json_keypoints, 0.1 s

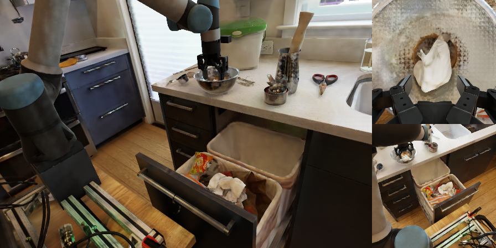R 614 -205 66, 0 1 -100, 0 -100 -1, 70. Camera -103 -733 382, 60 62 -51, 65 -75 -13
{"arm": {"points": [614.4, -205.9, 186.4, 614.1, -160.1, 66.7, 613.7, -250.4, 66.2]}}

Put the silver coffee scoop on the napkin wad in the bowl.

{"arm": {"points": [615.1, -206.7, 205.7, 615.6, -161.0, 85.8, 615.2, -251.5, 85.5]}}
